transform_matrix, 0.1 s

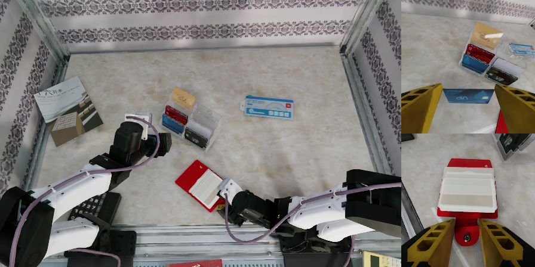R 118 -59 16, 45 56 -69, 78 -63 0, 37. L 307 161 107, 76 -27 -60, -21 -96 17, 84. Camera -159 -12 942, 49 2 -87, -1 -100 -4
right matrix: 0.437 0.779 0.450 0.118 0.538 -0.627 0.563 -0.059 0.721 -0.004 -0.693 0.016; gripper: 0.037
left matrix: 0.621 -0.209 0.756 0.307 0.004 -0.963 -0.270 0.161 0.784 0.171 -0.597 0.107; gripper: 0.084

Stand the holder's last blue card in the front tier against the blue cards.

right matrix: 0.437 0.779 0.449 0.117 0.538 -0.627 0.563 -0.058 0.721 -0.004 -0.693 0.016; gripper: 0.029
left matrix: 0.400 -0.445 0.802 0.333 -0.128 -0.893 -0.431 0.143 0.908 0.069 -0.414 0.112; gripper: 0.080
